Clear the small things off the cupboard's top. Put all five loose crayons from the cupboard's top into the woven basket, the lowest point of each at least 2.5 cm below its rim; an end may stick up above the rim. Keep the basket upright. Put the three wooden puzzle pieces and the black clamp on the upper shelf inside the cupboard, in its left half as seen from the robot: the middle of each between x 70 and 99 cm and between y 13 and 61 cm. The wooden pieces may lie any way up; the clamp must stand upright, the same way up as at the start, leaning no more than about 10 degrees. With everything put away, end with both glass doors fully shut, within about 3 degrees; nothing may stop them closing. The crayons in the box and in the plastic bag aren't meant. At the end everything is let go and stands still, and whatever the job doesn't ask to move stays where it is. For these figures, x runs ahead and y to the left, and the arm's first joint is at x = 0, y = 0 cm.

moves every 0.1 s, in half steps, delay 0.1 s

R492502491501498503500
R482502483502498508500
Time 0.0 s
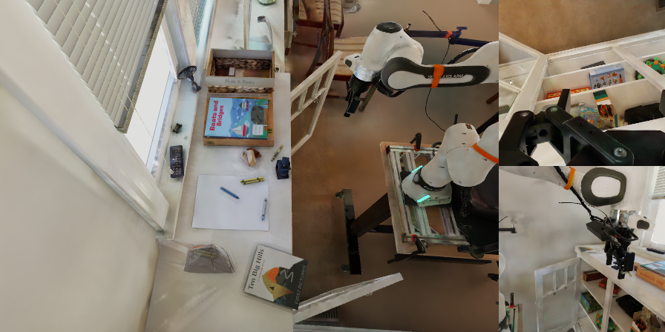C563 R599729432493599490475488404088e711650386

R456506456506494517500
R433510432509492528500
R407514397511488541500
R395514374514488549500
R391512360516486557500
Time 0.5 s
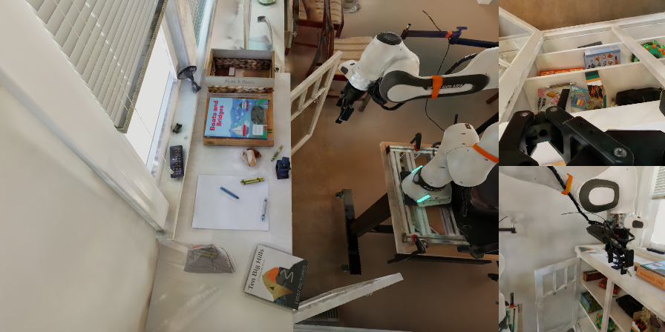C563 R584731421477597496484492402088e712650385

R391510355517484560500
R396506356513484562500
R399504358508484562500
R407500369505484560500
R411500381502482557500
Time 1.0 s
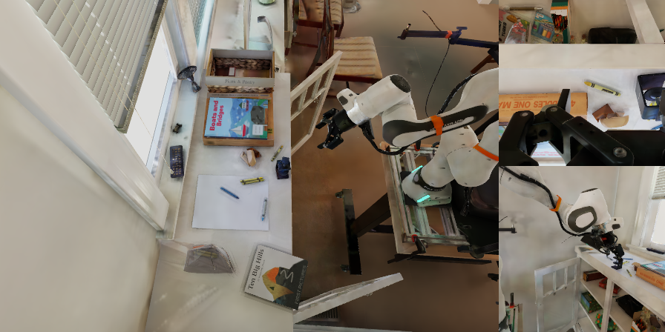C563 R561731393441581499499498400088e710650384

R429500407501486547500
R442500428503486539500
R461500459503490527500
R473498478505492519500
R484498491504496514500
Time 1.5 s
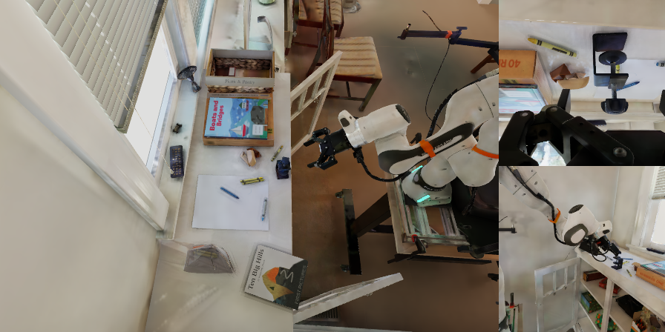C563 R550731378424565494507498400088e702650385

R490496497504496509500
R496498500503498506500
hold
R500498504
R502498504
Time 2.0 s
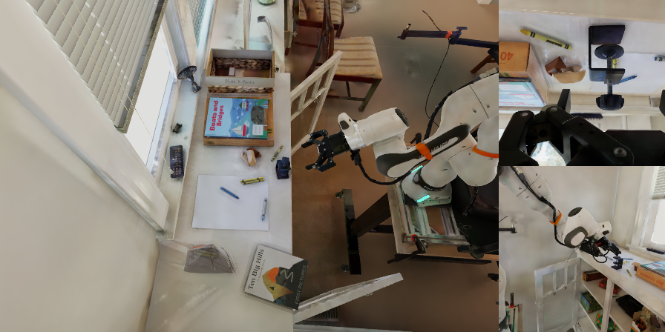C563 R549731377422563494507499400088e699650386

R502498504
hold
hold
hold
hold
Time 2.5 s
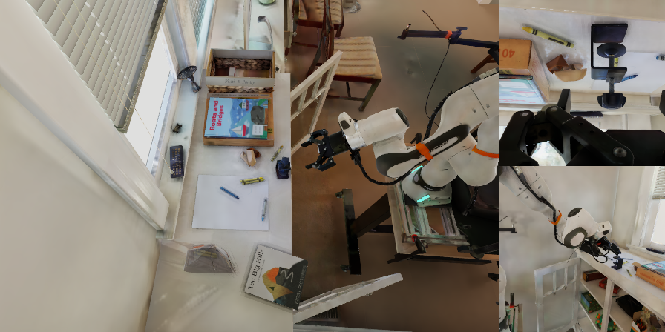C563 R549731377422562494508500400088e699650386

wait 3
R492506498
R486514497500498500500
R471530495500496500500
R467532497
R458534497500494500500
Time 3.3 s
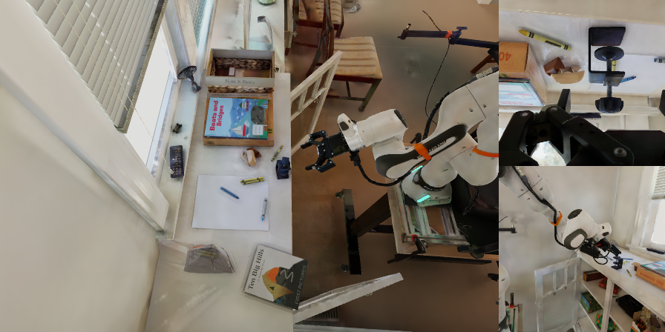C563 R548734377422562492509499400088e696650388

R452528496502494501500
R448524494503494502500
R446524494
R448518494
R451514493
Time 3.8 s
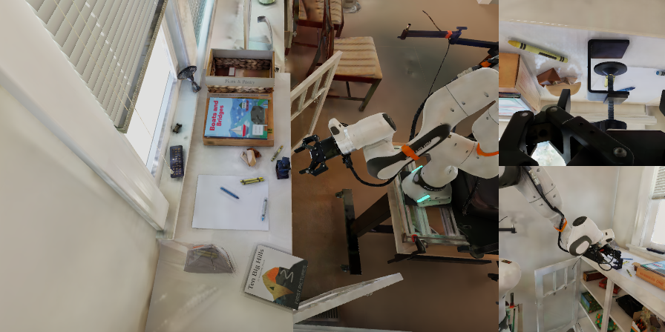C563 R543741376423563490513500401088e687652392

R453506494
R453500494
R457494494
R453494494
R455492498
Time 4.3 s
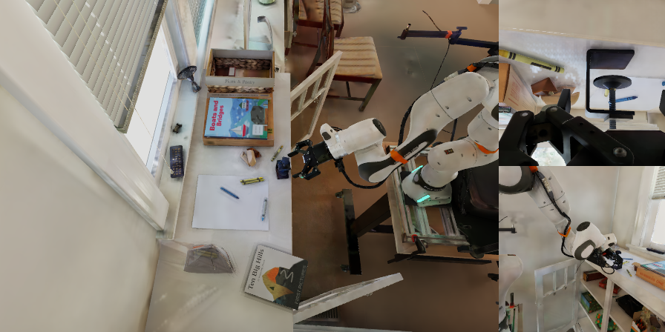C563 R538747375423563490512500401088e679654390

R458490497
R463486497
R466484499
R469480503
R470478504
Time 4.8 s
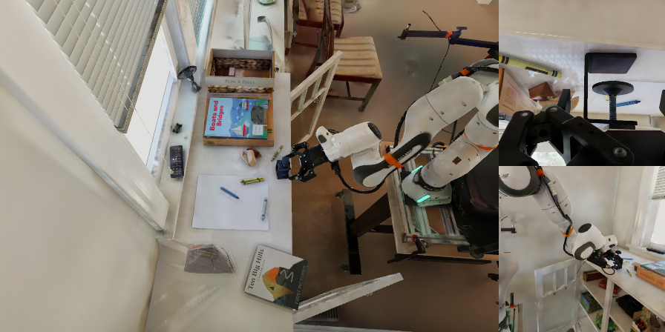C563 R535749374423564491511500401088e675655389

R473476503499498506500
R474474501499498506500
R474474501499498506500
R476472502499498506500
R478476502
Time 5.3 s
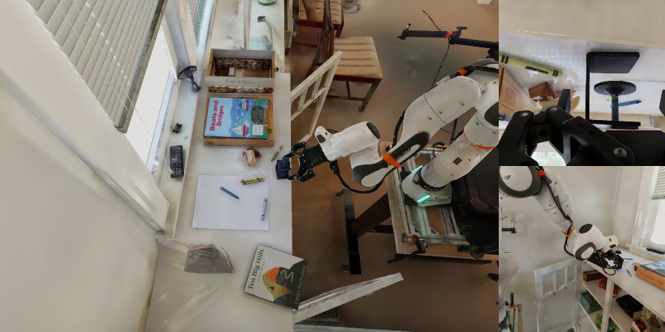C563 R534748375423563491512500401088e674655390

R486484501
R493494501
hold
hold
R504502498
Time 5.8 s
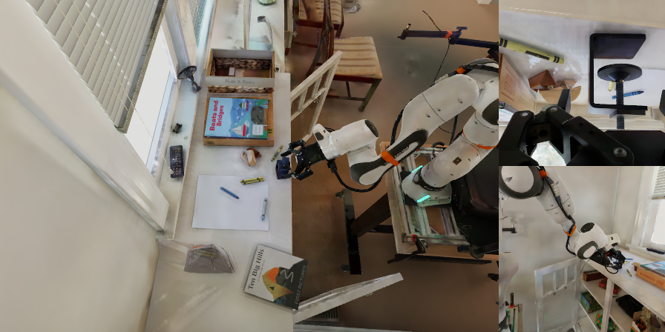C563 R531746375422561490512500401088e674655391

hold
hold
hold
hold
hold
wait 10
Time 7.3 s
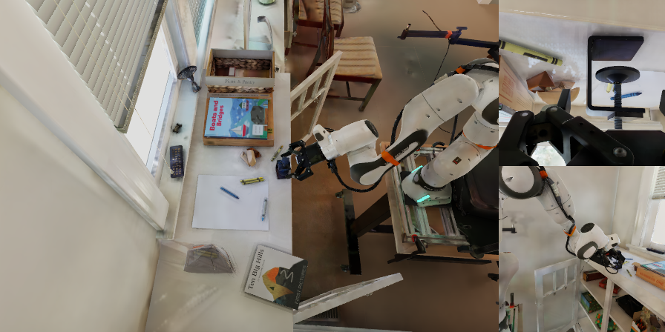C563 R532746374422562490513500401088e674655391

hold
R502498501500500500460
R501498503500500500460
R499498502500500500460
R500500500500500500460
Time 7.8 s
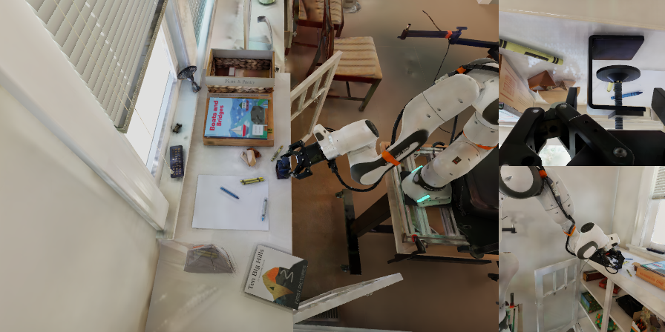C563 R532746375422562490512500401066e674655391

R499500497500500500460
R499500497500500500460
R499500497500500500460
R499500497500500500460
R499500497500500500460
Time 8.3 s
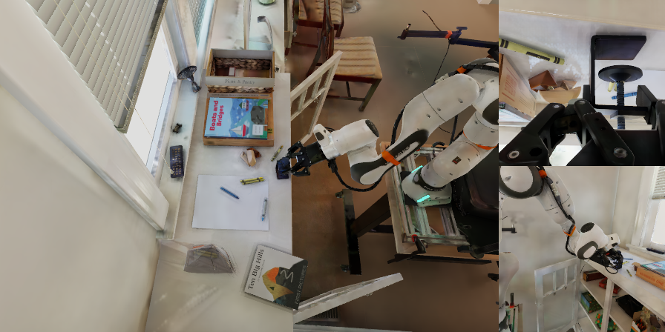C563 R532746375422561490512500401049e674655391

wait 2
R499488497
R498476499
R503456495501498498490
R506448497
R509444500
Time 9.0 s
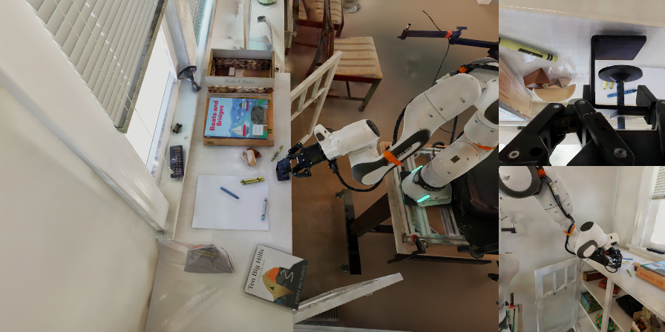C563 R532743372422562488514499401049e676655391

R511448504505500498490
R509462505506500497490
R536504477511490493490
R563542446517480491490
R587572420519472488490
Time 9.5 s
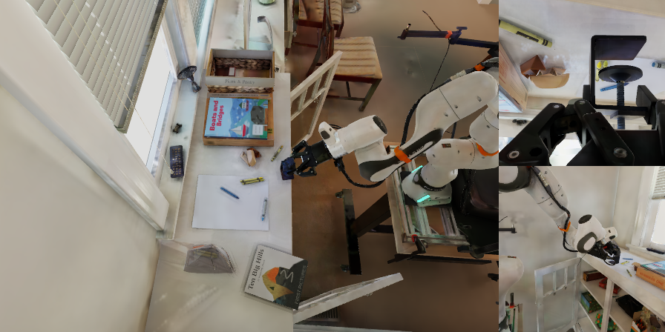C563 R538741368425565488518504402049e682652388

R596586407520468486490
R593586401519468488490
R597600398521466484490
R600630393520470481490
R500500500500500500490
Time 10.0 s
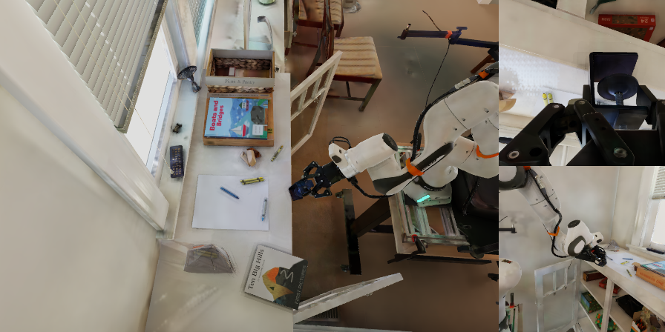C563 R549750353430569483533510406050e685652384

R500500500500500500490
R492490518
R492490518
R492480518499506497490
R492468518499506493490
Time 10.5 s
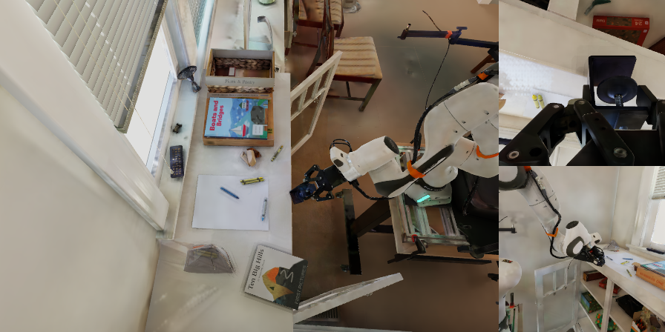C563 R551752351430569482534510407050e685652383

R479446520500510479490
R466424520499512469490
R431428525499514461490
R400432526498514460490
R389444517497510464490
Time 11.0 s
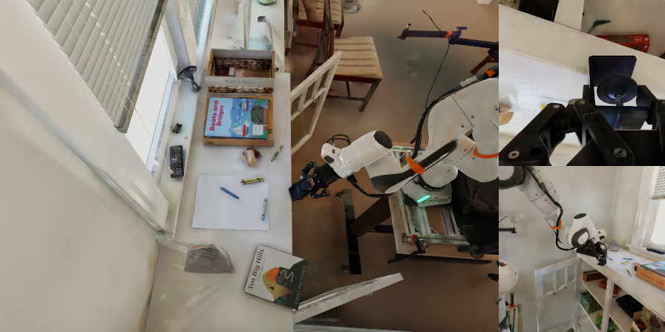C563 R547748354446583487528503404050e684652381

R385460508501506470490
R403480500503502483490
R423492498503500490490
R447494500
R465490501
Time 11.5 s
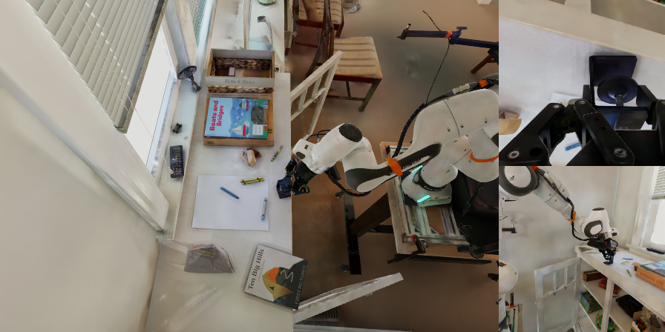C563 R533749355457590490523500403049e674655372

R482490504498494499490
R491492504498494499490
R494492503498494499490
R494492503498494499490
R494492503
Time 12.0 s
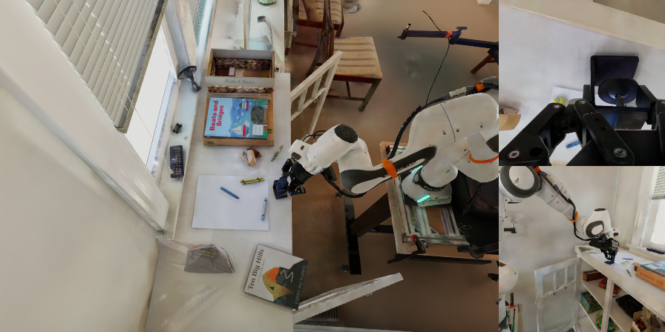C563 R532749355457590490523500403049e672657371

R494492503
R494492503
R494492503
R494492503
R496492502
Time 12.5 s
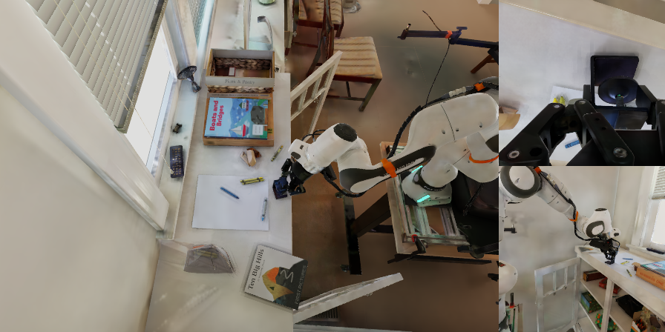C563 R531749355457590489525500403049e671657371

R497492501
R498492499
R498492499
R498492499
R498492499
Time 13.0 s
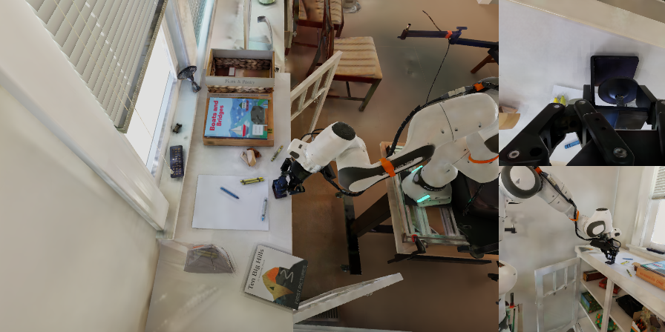C563 R531749355458590489526500403049e671657371

R498494499
R498494499
R498494499
R499494497
R499494497
R499494497
R499494497
R498494499
R500494500
R500494500
R502496501
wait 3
R502502501500500500539
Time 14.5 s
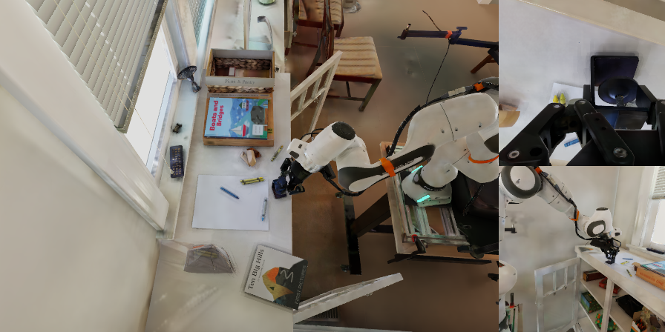C563 R531748355458590488526500403049e671657371

R502504501500500500539
R503506499500500500539
R504508500500500500532
R504510500500500504523
R503512499497500510514
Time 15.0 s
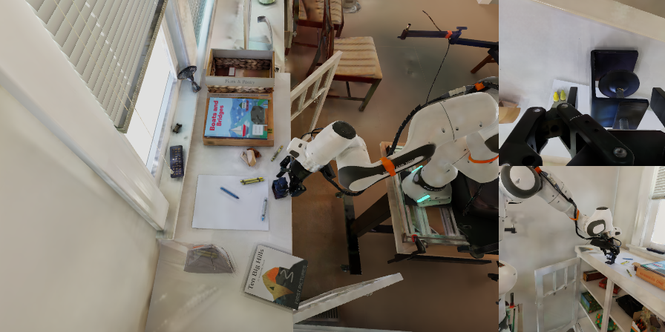C563 R530747355457589488526500403083e671657371

R500510500495500525505
R503512499491500536500
R507514499489500547500
R512512500489500544500
R519516506494502535500
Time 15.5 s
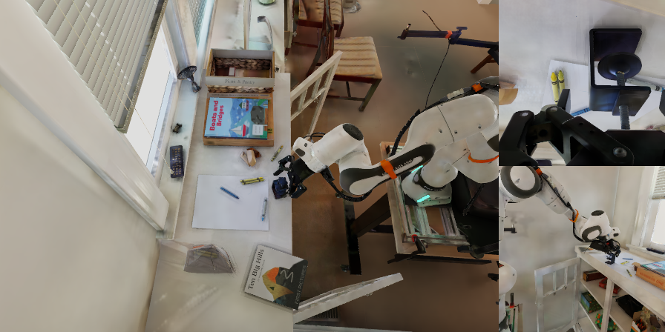C563 R526745353437576482526498403088e672657371

R521514512499502527500
R517510514500502525500
R514508512503500520500
R505506512503500515500
R500506509505500512500
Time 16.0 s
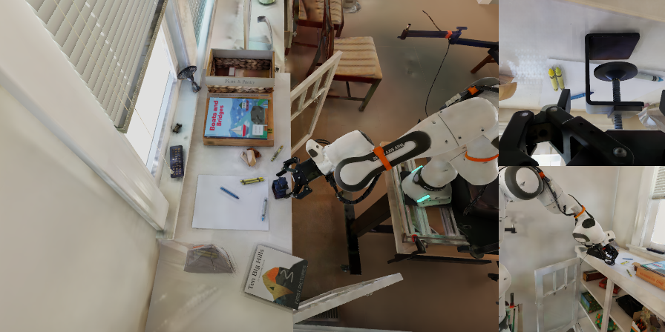C563 R528745353426564479525497403088e671657372

R497510510505502507500
R499516511505502503500
R500522509505502498500
R501526510506502497500
R501528510506502497500
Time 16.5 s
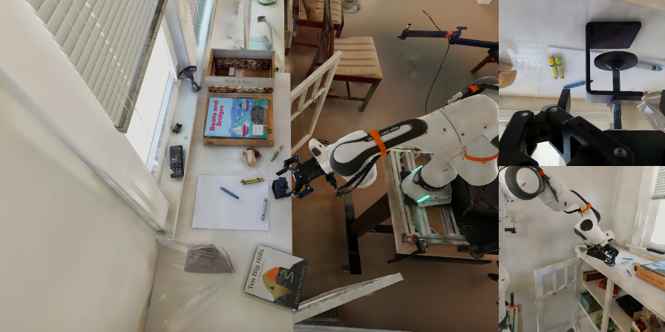C563 R527743353423560478526498403088e671657372

R501526510506502497500
R501520510
R499510506
hold
R498496499
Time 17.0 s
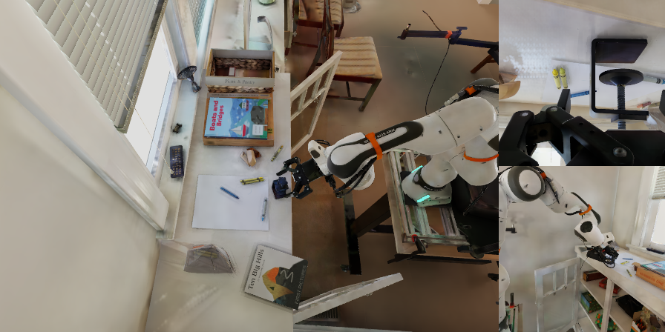C563 R528747355424562481525501403088e669657371

R500494500
R501496498
hold
hold
hold
R502498501498500499460
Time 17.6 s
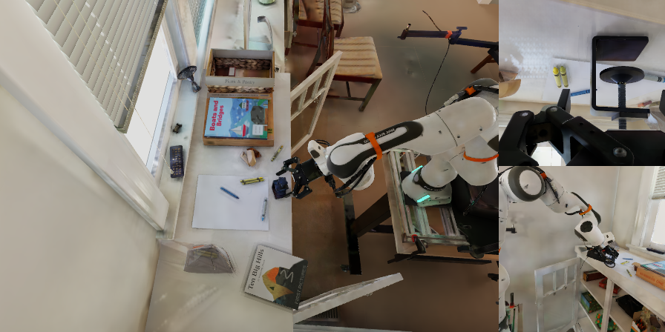C563 R527746354424562481525501403088e669658371

R502498501498500499460
R503498499498500499460
R503498499498500499460
R503498499500500500460
R503498499500500500460
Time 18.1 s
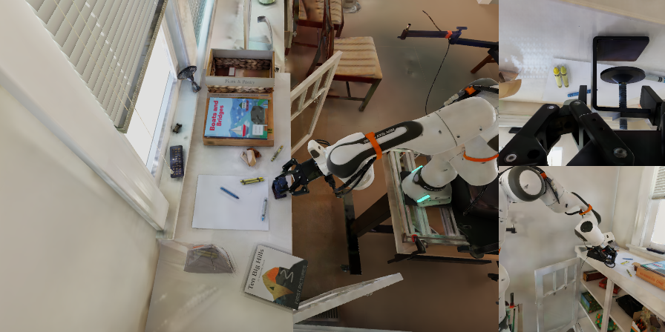C563 R527746355424562481525501403049e669658371

R503498499498500499460
R503498499498500499460
R503498499500500500460
hold
hold
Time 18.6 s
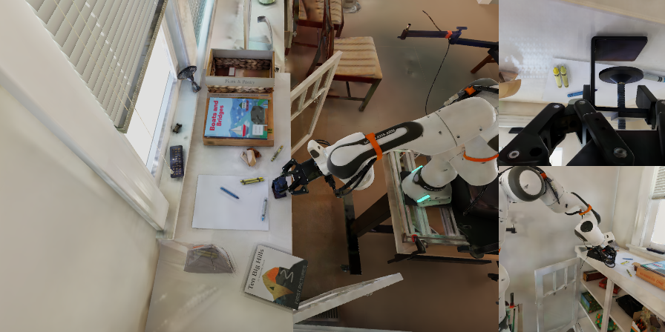C563 R527746355424562481525500403049e669657371

hold
hold
hold
hold
hold
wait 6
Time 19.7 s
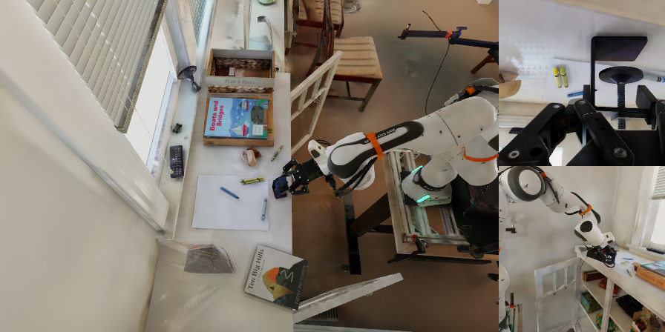C563 R528746355424562481525500403049e670657372

hold
R498486499
R498474499
R507442495
R516418493
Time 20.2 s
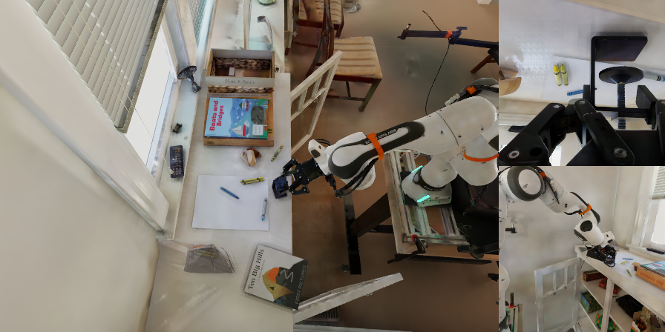C563 R527744355424562481526502403049e672656372

R521428491
R571458471502506501490
R618490459506508501490
R648524441512510502490
R663544427515508502490
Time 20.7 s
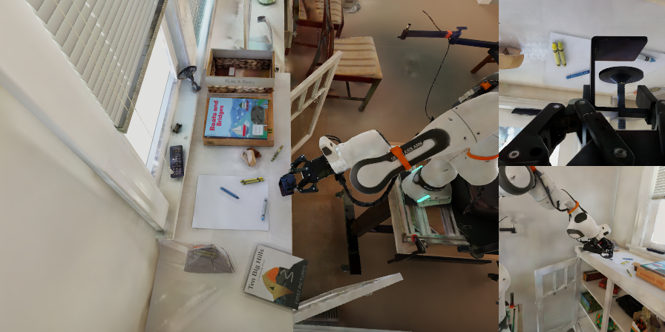C563 R539736350422561486522507403049e680653373

R644576421512506502490
R622604422511504501490
R586632425504500498490
R559650428499496493490
R530662427498494492490
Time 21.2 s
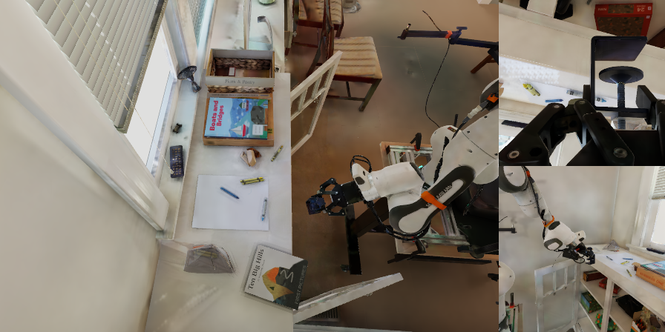C563 R563754335423563491522514404049e683653369

R511670428496496491490
R497674425495496493490
R487678421495496493490
R473680418492496493490
R456680415492496493490
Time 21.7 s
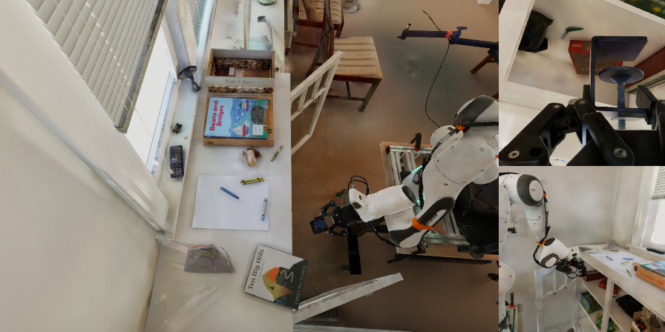C563 R569784324428569488529514405049e667663358

R431678415490496494490
R415676415489496496490
R391666417486494501490
R373658419483494506490
R351642422481492510490e389684474
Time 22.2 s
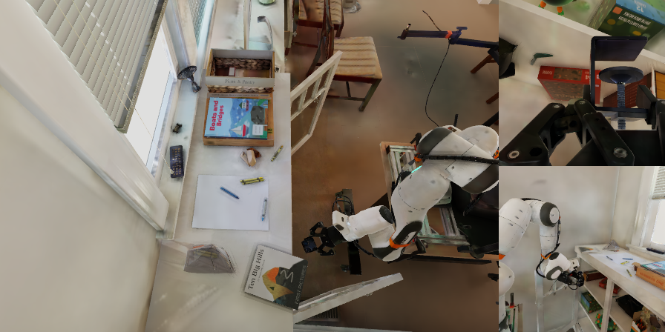C563 R559811310432571482535510407049e647684347

R335630427480492511490e401688488
R324616433480492511490
R321610438481492510490
R335600443482492508490
R347592445483492506490
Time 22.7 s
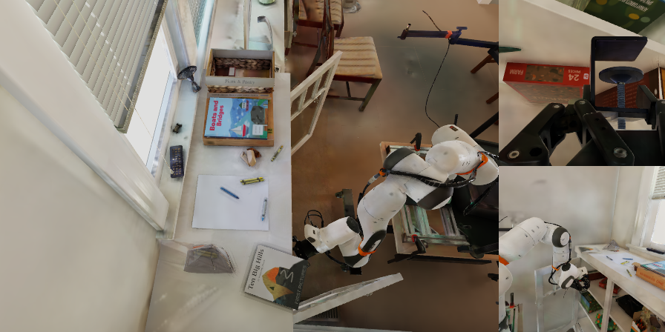C563 R532828299429565472541505409049e633710346

R368578448486496504490
R382570449487498502490
R405560453491500500490
R422554456493500501490
R446552469
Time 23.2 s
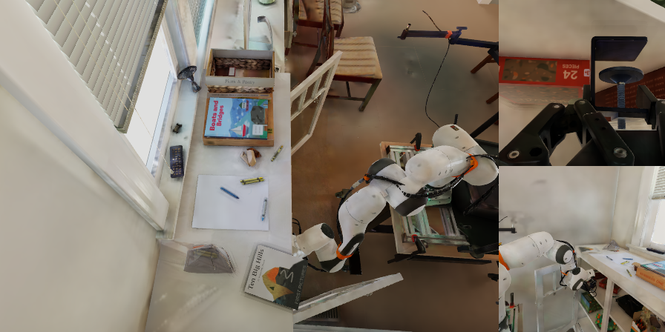C563 R513835292429562468542502409049e629730348

R466554479
R484552488
R492550493
R496542495
R498536496
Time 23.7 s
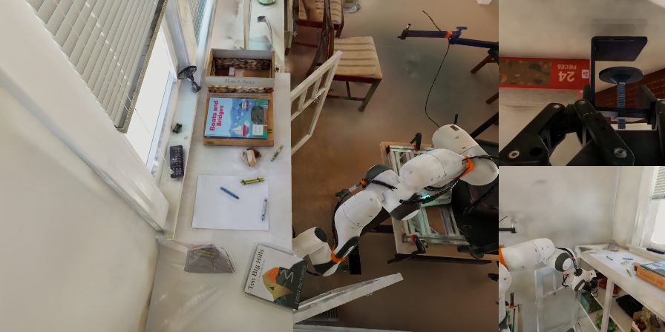C563 R509839290427561467542501409049e629739347

R499532497
R501530498
R503530499
R503528499
R503520499
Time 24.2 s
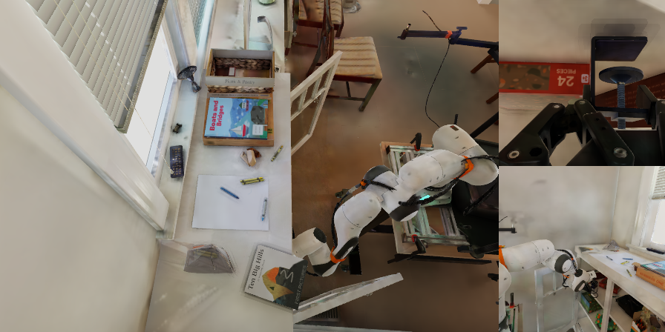C563 R509841289428561467542501409049e630742347

R501510498
hold
R498496499
R497496501
hold
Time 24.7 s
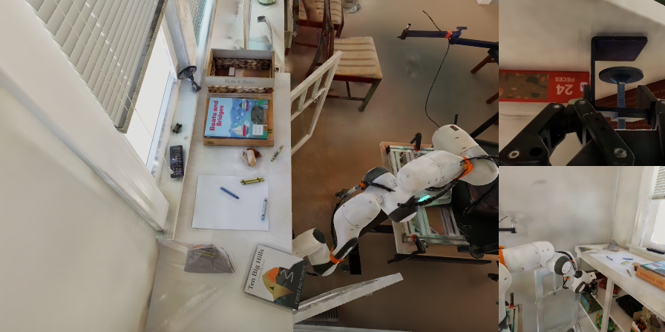C563 R509843289428561467542500409049e630744347

hold
hold
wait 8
R502500501501500498530
R503500499500500500530
R503498499500500500530
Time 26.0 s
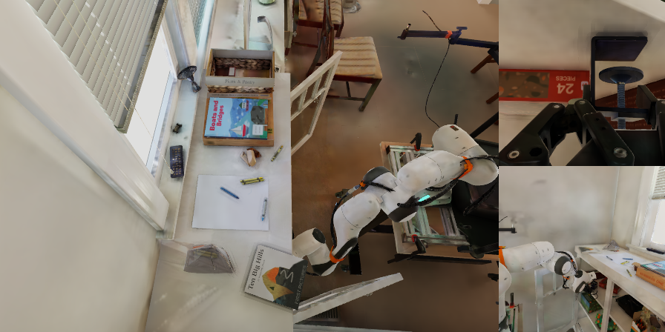C563 R508843289428561467542500409056e630744347

R504500500500500500523
R504502500501500498514
R506506501501500498505
R506506501
R506506501
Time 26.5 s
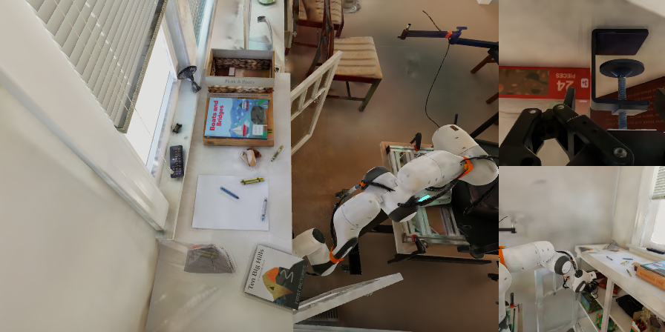C563 R508842289428561467542500409079e630743347

R504504500
hold
hold
hold
hold
hold
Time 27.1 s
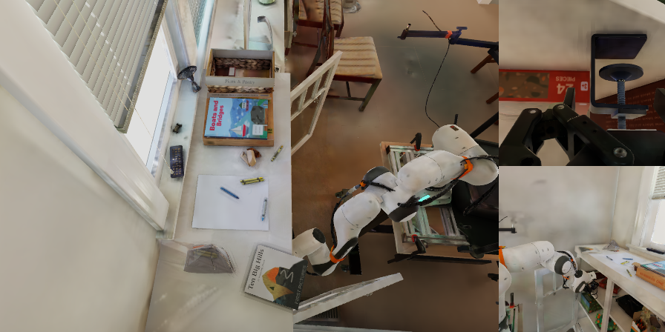C563 R509843289429562467542500409079e630743347

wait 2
R510494503
R520490509
R548476525
R573464537
R612472559496504482500
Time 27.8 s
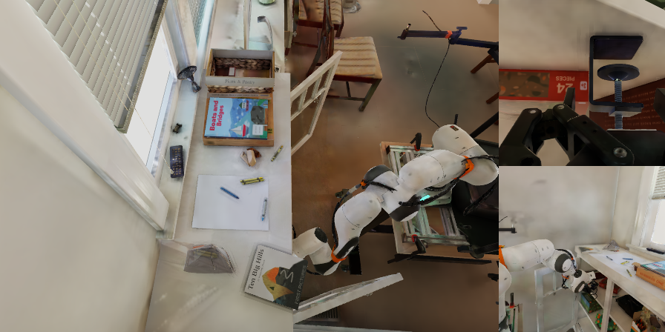C563 R513841291428561467542501409079e629736348

R643482576497506461500
R663484590495510444500
R680484600496510434500
R684464605496512426500
R679434606496514426500
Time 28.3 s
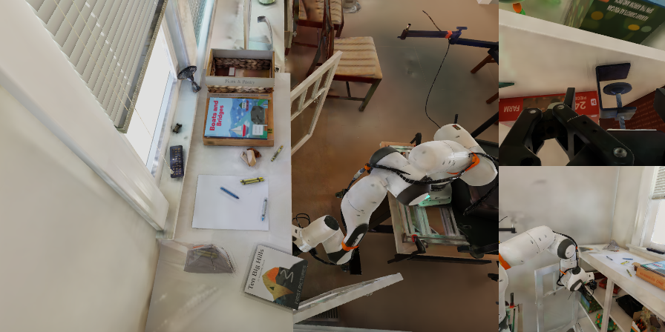C563 R534839305444578470533488407079e629711356

R640384598493528439500
R605346590495542449500
R576324580495550456500
R559314566496550463500
R541310558495550468500
